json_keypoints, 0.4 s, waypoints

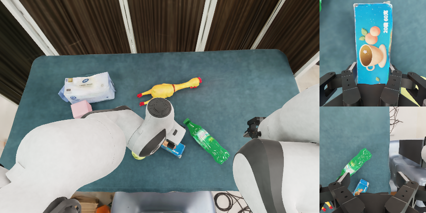R 335 -259 306, 1 1 -100, -100 2 -1, 85. L 443 -2 37, 0 0 -100, -87 50 0, 53. Camera 208 -25 866, 43 4 -90, 3 -100 -3
{"right": {"points": [333.4, -259.3, 425.8, 387.6, -259.9, 306.6, 282.7, -257.4, 305.1]}, "left": {"points": [442.9, -2.9, 156.5, 411.7, 15.7, 36.6, 474.6, -20.5, 36.5]}}

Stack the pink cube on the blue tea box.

{"left": {"points": [440.2, 9.4, 214.3, 393.5, 33.2, 94.3, 487.2, -13.7, 94.3]}}
